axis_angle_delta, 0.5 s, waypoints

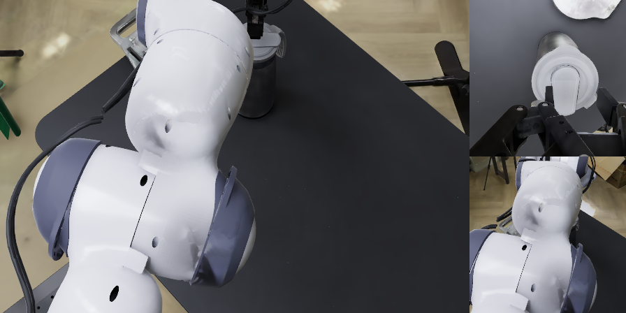R 639 392 282, -1 -1 -100, 69 72 -1, 50. Camera 199 -67 1169, 25 29 -92, 76 -65 0

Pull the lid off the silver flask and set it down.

position: -0.3 -0.3 -3.7; rotation: 0.27 -0.16 0.95 1.2; gripper: 5.0
